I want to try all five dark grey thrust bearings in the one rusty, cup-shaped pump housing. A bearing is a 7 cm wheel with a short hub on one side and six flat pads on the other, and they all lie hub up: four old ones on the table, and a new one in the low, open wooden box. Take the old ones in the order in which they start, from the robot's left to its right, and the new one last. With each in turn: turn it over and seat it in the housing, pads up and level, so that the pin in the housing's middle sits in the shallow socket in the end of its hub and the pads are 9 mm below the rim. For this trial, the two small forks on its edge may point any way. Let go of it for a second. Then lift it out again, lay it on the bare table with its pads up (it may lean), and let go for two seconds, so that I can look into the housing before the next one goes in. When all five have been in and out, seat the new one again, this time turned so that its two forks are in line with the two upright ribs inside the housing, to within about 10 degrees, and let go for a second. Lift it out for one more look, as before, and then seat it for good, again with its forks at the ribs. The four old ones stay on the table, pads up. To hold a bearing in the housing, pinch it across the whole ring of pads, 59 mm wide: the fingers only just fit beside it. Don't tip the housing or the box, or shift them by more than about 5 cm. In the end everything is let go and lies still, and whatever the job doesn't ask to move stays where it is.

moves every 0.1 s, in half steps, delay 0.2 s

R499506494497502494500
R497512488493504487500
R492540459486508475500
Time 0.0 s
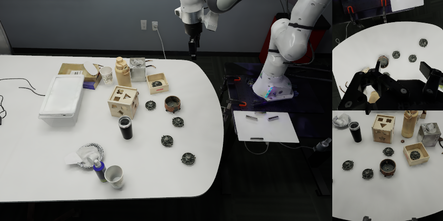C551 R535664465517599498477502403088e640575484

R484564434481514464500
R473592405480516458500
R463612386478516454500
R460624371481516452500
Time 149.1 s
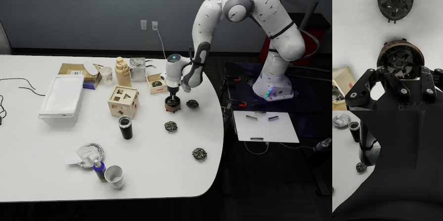C551 R511774491499600500495500400059e574615494

R395434528498504496490
R362480533496506496490
R356526530494506495490
R359562526492506495490
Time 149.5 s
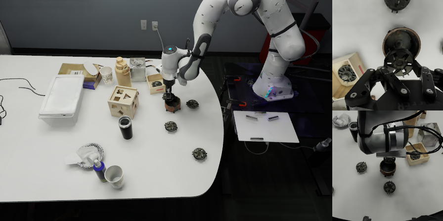C551 R499761495498600503494503400059e576612494

R388582515492504495490
R411588507490502495490
R440572500490500497490
R458550498490500497490
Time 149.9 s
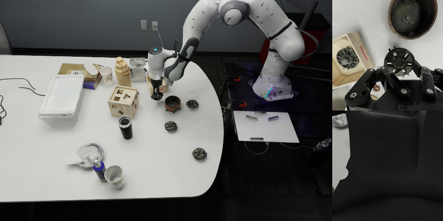C551 R483771499499600504491504400059e570624495

R472522495492500497490
R480500494492500497490
R486488495492498497490
R491484493492498495490
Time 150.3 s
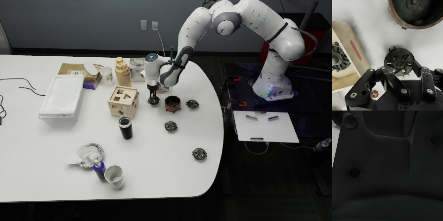C551 R480779500498600504491503400059e566634496

R493490493492498495490
R495496493492500495490
R495502493492500497490
R496508496492500497490
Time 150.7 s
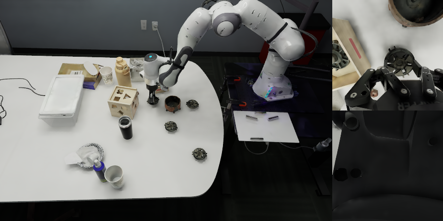C551 R479779499499600503491503400059e566635496

R496506496492500497490
R496502496492500497490
R496498496494500497490
R496498496494500497490
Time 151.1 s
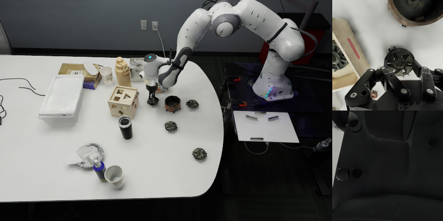C551 R479780499499600503491503400059e566636496

R496498496494500497490
R496498496494500497490
R496498496
hold
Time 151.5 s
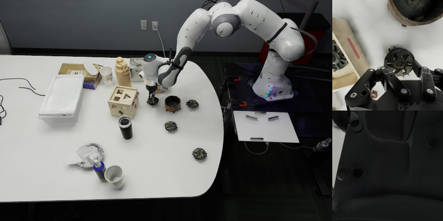C551 R479780499500600502491502400059e566636496

hold
hold
hold
hold
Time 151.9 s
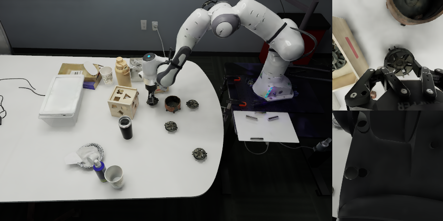C551 R478780499500600500491500400059e565637497

hold
R502498502500500500518
R502498502500500500518
R502498502500500500518
R502498500500500500511
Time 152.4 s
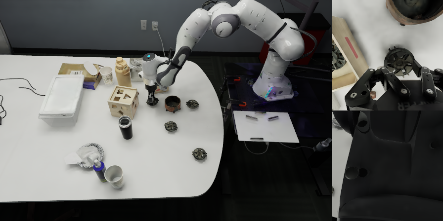C551 R478780499500600500491500400065e565637497

R506484503
R506468505
R511434529500506500500
R519406554500512500500
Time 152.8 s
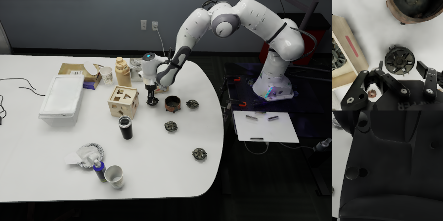C551 R477779499500600500491500400076e566636498

R532402602500524498500
R547410637500532498500
R555438656500536498470
R556464660500538498470
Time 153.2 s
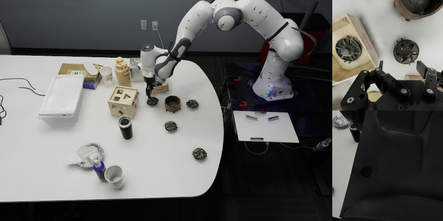C551 R476767511499600500482499402076e569630502

R551496632500532498473
R542518603500528498483
R531532557500518498494
R517540528502510498500
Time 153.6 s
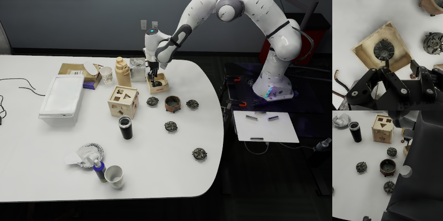C551 R482762535499600499465499406046e572625510

R507534507502506498500
R500524500
R494516501
R492510503
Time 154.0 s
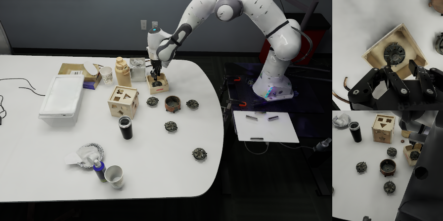C551 R486766538501600498462499408046e573627513

R492510503
R494510503
R494510503
R496508504
R496506504
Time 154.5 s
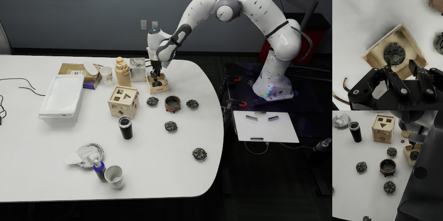C551 R485767538501600498461499408046e572627512

R498502502
hold
hold
hold
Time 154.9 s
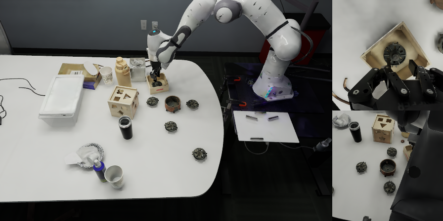C551 R484768538500600500460500408046e572628512

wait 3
R502506500
R502514502
R504536504
R505556507
R503564506
R501566506
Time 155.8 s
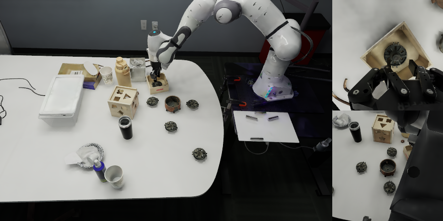C551 R485770538501600500460500408046e571630512

R497552506
R493538505
R491522505
R491510505
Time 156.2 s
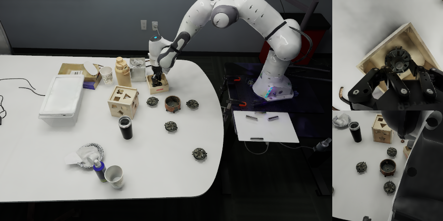C551 R486779538501600500460500408046e570635512

R494506503
R496504504
R498504502500498500460
R500504502500498500460
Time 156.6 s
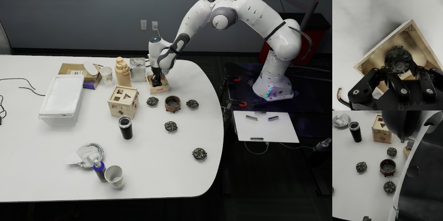C551 R486779539500600500460500408046e569637513

R500504502500498500460
R502502502500498500468
R502500502500498500478
R502500502500498500478
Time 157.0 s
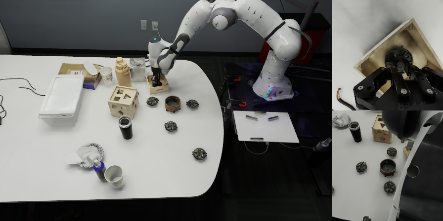C551 R485780539500600500460500408022e569637513

R502500502500498500478
hold
hold
hold
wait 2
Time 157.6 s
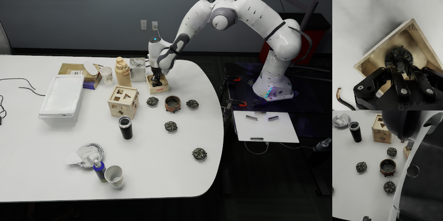C551 R485780539500600500460500408022e569637513

hold
hold
hold
hold
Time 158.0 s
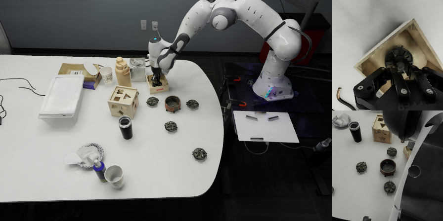C551 R485780539500600500461500408022e569637513

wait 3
R500482498
R500464498
R500416498
R500370498
R539354490498528500490
R583356478496554498490
R632398467496586496490
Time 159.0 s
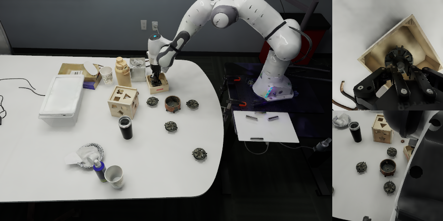C551 R483771541498600501459500409022e571631513

R665436460496606496490
R677470457498618496490
R679490455498622498490
R663514458500616500490
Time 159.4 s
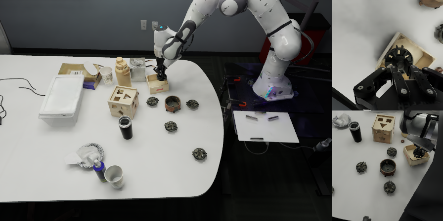C551 R499762539500600500424500435022e577617510

R648532464502608500490
R611548473502584500490
R580560480502562500490
R541552490502538500490
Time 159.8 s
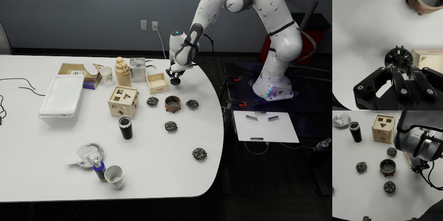C551 R521770534501600499402500482022e578612506

R517544494502524502490
R501524494502516502490
R492506495500512502490
R486494497500510504490
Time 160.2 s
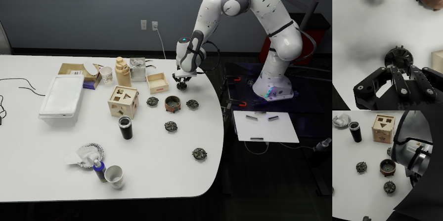C551 R528779533501600500400501495022e576616506

R486488499500508504490
R486494499500508504490
R488500497500508502490
R490506497500506502490
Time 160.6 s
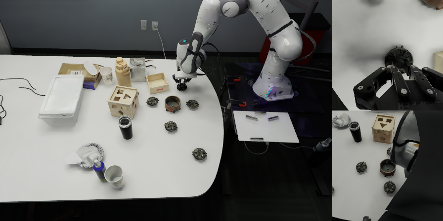C551 R528779533501600500400501496022e575617506

R492510497500506502490
R494508499500506502528
R494504499500506502528
R494500499500506502528
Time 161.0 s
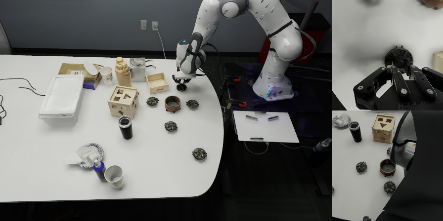C551 R527780533501600500400501497022e575618506

R494498499500506500519
R496492498492506501540
R498484498484504500538
R502474500462502500537
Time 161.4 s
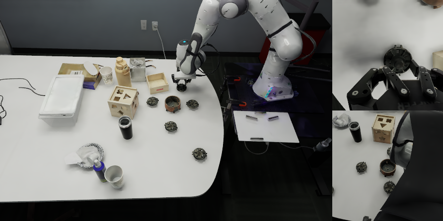C551 R526780533500600500400500499051e576618508

R505464507442500500528
R504460517423500502519
R501460526411500503509
R498470524405500505500
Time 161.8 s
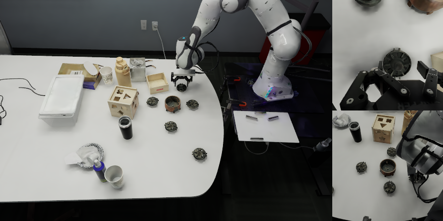C551 R527779532500598478400501502088e581619521

R492486517403500506500
R485506511405500507500
R481518506409500507500
R478526504421500506500
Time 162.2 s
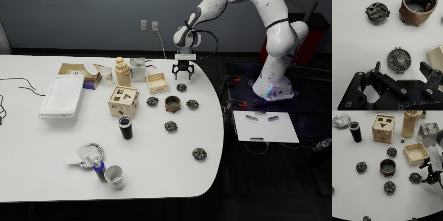C551 R529772537499577436400501503088e592627541

R478528504431500505500
R480526502449500503500
R482522502462498502500
R486514501478498502500
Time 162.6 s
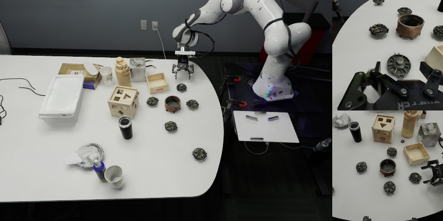C551 R529774538496550413400501504088e596648551

R488506499486498501500
R492500499492498499500
R496494498494498497500
R500494496494498497500
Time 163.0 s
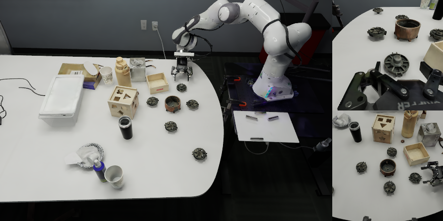C551 R527777539495542410400499505088e596659552

R503494494496498498500
R503498494
R502500496
R502502496
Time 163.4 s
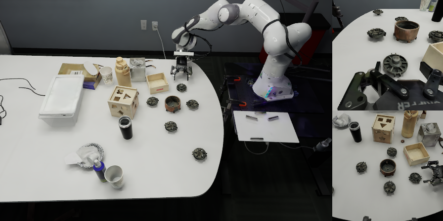C551 R527776539496541409400499504088e596661552

hold
hold
hold
hold
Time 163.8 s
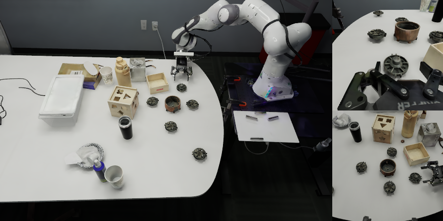C551 R527776538496540409400499504088e596661552

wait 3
R502508496
R501512490
R503528474
R504542460
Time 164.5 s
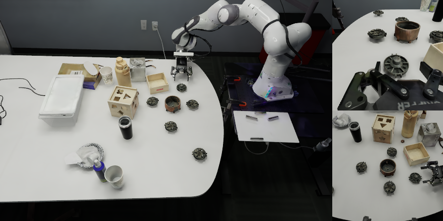C551 R527776538496540409400500504088e595662551

R503548452
R503546448
R502532456
R501518466
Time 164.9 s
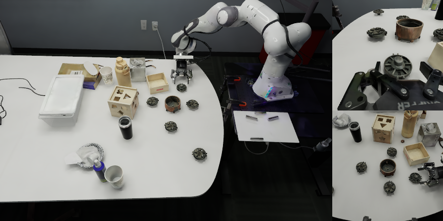C551 R527781532497540408400501504088e594664550

R502508480
R501502488
R503500492
R503500494
